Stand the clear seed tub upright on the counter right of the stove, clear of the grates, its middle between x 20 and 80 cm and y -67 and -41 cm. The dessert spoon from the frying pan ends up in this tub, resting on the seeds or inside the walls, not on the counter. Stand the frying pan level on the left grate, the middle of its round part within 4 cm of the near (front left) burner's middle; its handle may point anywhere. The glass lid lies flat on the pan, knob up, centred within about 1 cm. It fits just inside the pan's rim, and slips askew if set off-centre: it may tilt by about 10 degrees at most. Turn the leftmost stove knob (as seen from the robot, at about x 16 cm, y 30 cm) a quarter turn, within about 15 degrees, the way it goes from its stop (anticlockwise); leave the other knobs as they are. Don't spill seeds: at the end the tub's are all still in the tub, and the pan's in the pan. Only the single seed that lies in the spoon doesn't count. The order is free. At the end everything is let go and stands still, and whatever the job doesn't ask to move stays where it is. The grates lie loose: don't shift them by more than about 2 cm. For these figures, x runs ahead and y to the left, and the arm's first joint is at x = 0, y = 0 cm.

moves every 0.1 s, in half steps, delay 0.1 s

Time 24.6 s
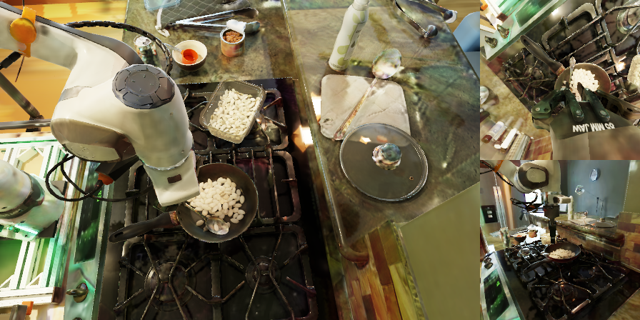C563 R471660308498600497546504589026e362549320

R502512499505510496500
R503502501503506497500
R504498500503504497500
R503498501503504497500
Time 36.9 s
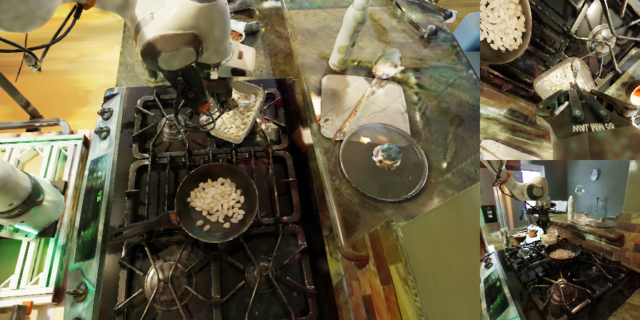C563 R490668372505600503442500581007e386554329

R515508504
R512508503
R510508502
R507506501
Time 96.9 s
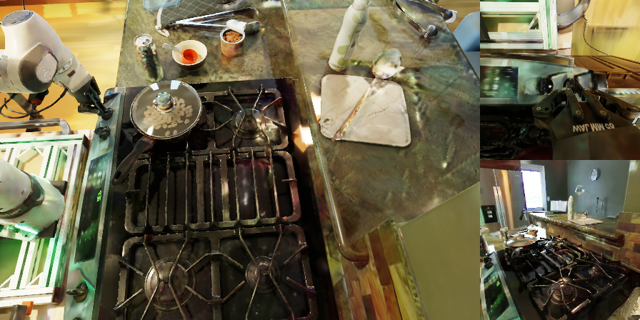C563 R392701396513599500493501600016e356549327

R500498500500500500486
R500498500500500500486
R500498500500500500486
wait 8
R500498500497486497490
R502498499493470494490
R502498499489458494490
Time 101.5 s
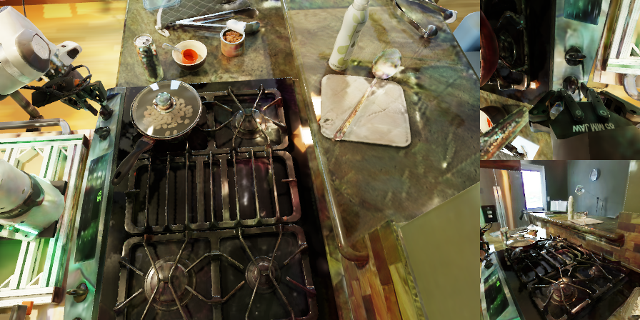C563 R393700396533594492406532487041e356549329

R498504501
R498504501
R498504501
R498504501
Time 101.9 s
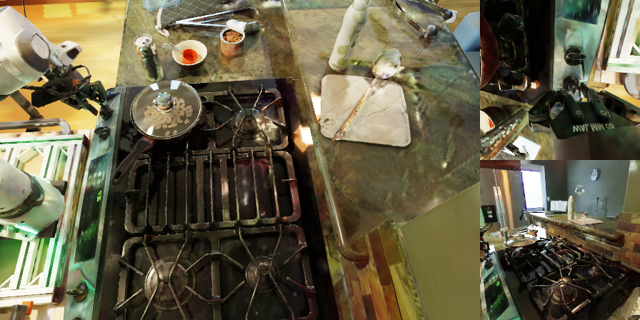C563 R393700396534594492406533488041e356549329

R498504501
R498504501
R498504501
R498482501499498507500
R498460501501498511500
R503424497499500518500
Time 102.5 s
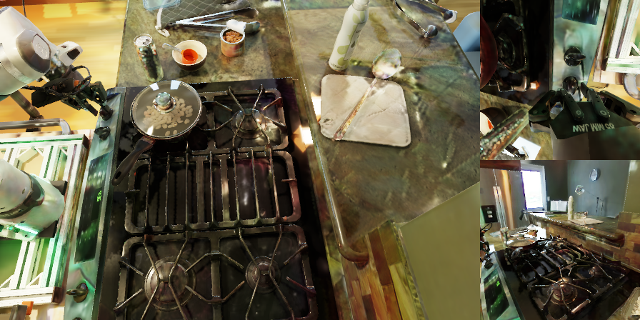C563 R393700396532594492406531489041e356549328

R509390491500502520500
R525358482509516520500
R533340476517532523500
R542332467524542524500
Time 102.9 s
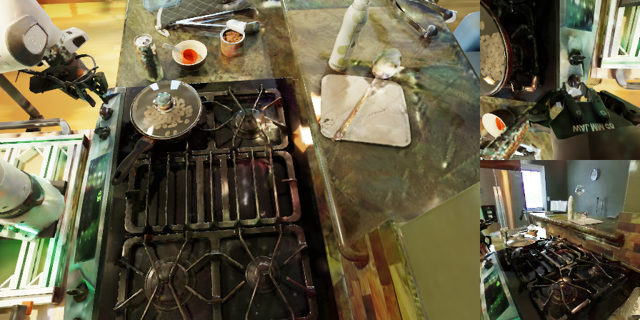C563 R397687396522597490402522496041e352549316

R545332464528548527500
R540348466525546526500
R533366472522540525500
R521400479518530520500
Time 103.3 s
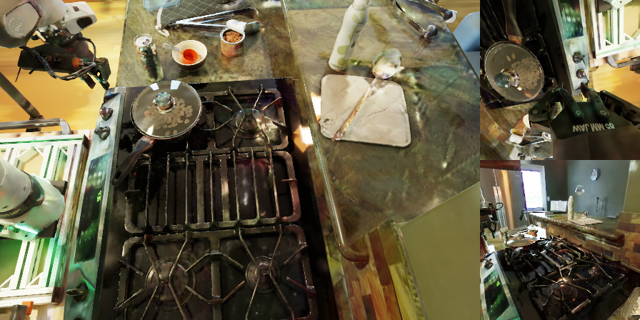C563 R407664391510599498403510524041e345553297

R509428487515520518500
R497460493508510514500
R488480499505504511500
R483490501502500508500
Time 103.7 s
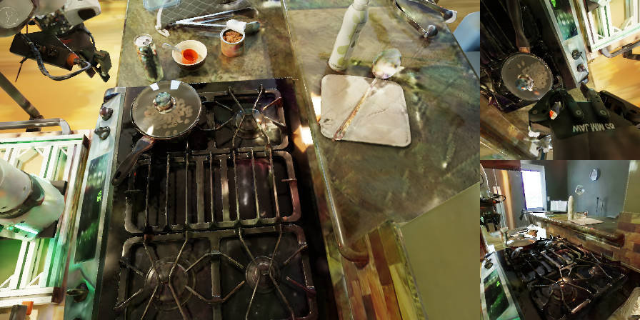C563 R411653389505600504407504536041e342556291

R483492501502498508500
R483492501502498508500
R483492501502498508500
R487492501502496505500
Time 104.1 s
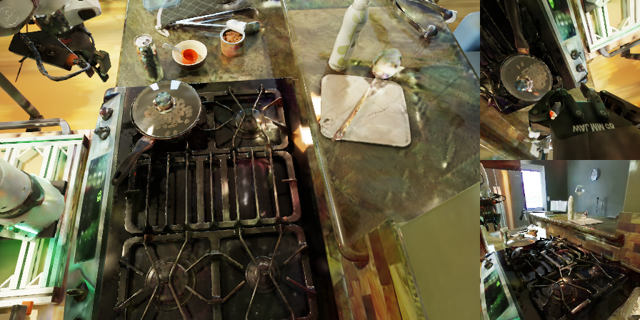C563 R410653389503600504407502537041e342556291

R492494502
R496496500
hold
hold
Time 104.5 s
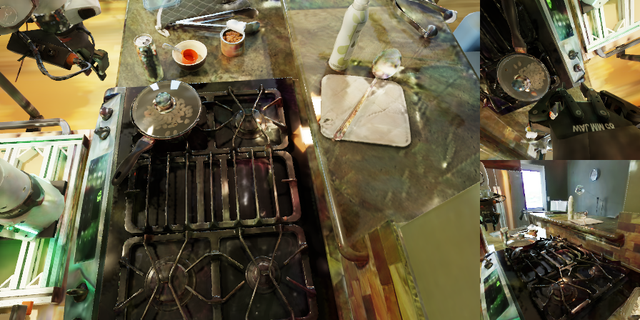C563 R409652389501600505407499536041e341556291

hold
hold
hold
hold
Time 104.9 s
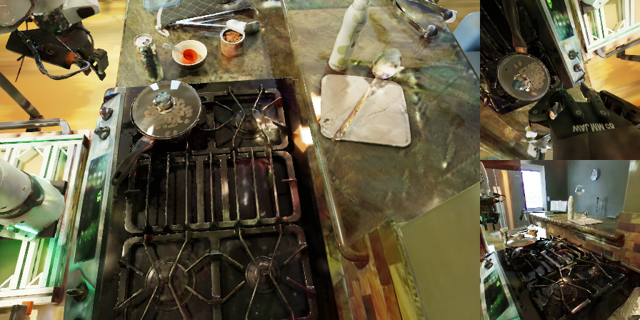C563 R409652389501600505406500535041e341556291

hold
hold
hold
hold
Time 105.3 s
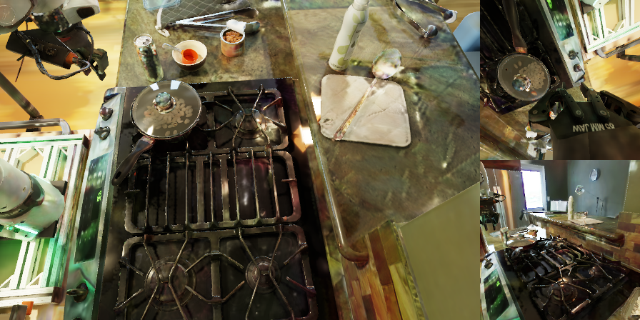C563 R409652389501600505406500535041e341556291

hold
hold
hold
hold
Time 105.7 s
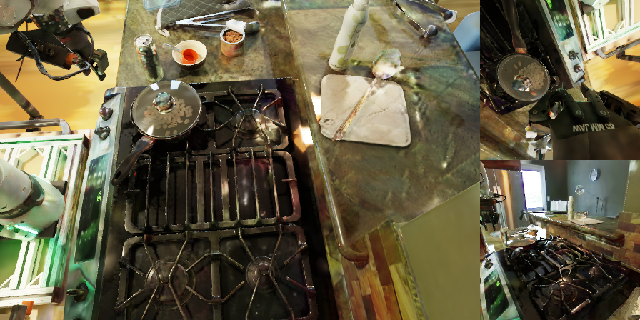C563 R409652389501600505406500535041e341556291

hold
hold
hold
hold
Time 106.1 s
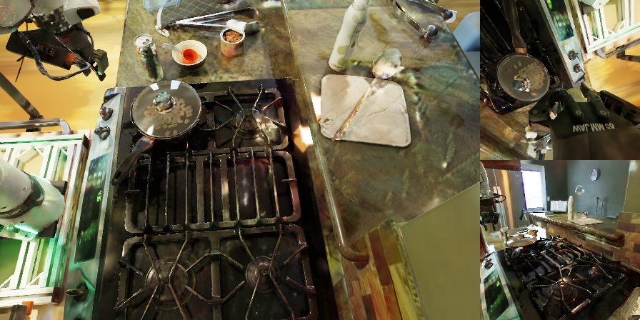C563 R409652389501600505406500535041e341556291

done
